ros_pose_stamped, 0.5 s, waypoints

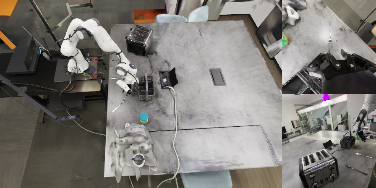R 458 -391 88, -28 -24 -93, -67 74 1, 49. Camera 551 -1101 1447, 4 45 -89, 100 -9 0
pose: {position: {x: 0.4584, y: -0.3908, z: 0.0880}, orientation: {x: 0.352, y: -0.917, z: 0.063, w: 0.179}}
gripper: {position: 0.0489}

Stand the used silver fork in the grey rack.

pose: {position: {x: 0.4431, y: -0.4265, z: 0.0610}, orientation: {x: 0.358, y: -0.910, z: 0.078, w: 0.196}}
gripper: {position: 0.0493}
